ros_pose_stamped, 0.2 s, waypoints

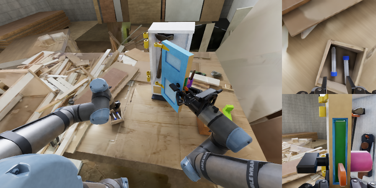R 505 -69 305, 82 58 -4, 58 -82 0, 25. L 447 333 100, 15 14 -98, 67 -74 0, 35. Camera 73 6 734, 65 19 -74, 17 -98 -10
right_pose: {position: {x: 0.5049, y: -0.0692, z: 0.3047}, orientation: {x: -0.688, y: -0.216, z: -0.660, w: 0.211}}
right_gripper: {position: 0.0254}
left_pose: {position: {x: 0.4475, y: 0.3329, z: 0.0999}, orientation: {x: -0.927, y: -0.359, z: -0.096, w: 0.038}}
left_gripper: {position: 0.0350}

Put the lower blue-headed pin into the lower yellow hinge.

right_pose: {position: {x: 0.5161, y: -0.0562, z: 0.2999}, orientation: {x: -0.671, y: -0.224, z: -0.671, w: 0.222}}
right_gripper: {position: 0.0000}
left_pose: {position: {x: 0.4476, y: 0.3329, z: 0.1001}, orientation: {x: -0.927, y: -0.359, z: -0.097, w: 0.038}}
left_gripper: {position: 0.0355}
